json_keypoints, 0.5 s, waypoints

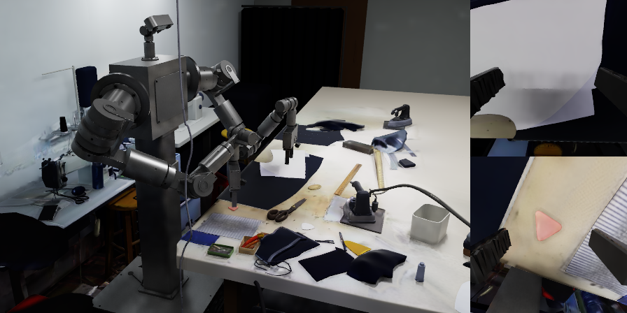R 290 27 49, 0 0 -100, 42 -91 0, 85. L 411 538 74, -1 0 -100, 4 -100 0, 96. Camera 896 -1615 886, -32 88 -34, 94 34 0
{"right": {"points": [289.4, 27.7, 169.0, 267.3, 74.9, 48.8, 312.0, -20.5, 49.3]}, "left": {"points": [411.9, 538.4, 194.0, 412.8, 480.2, 74.1, 408.6, 596.1, 73.9]}}

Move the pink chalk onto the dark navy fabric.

{"right": {"points": [289.6, 27.8, 183.7, 265.2, 79.9, 63.5, 314.4, -25.1, 63.9]}}
